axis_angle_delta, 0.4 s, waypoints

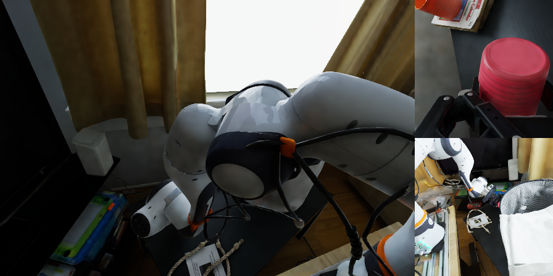R 480 329 98, 61 -48 -63, -75 -8 -66, 69. Camera -39 409 859, 75 -22 -62, -23 -97 6

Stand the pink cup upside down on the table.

position: 1.5 0.6 -0.2; rotation: -0.79 0.23 0.57 23.6; gripper: 4.5
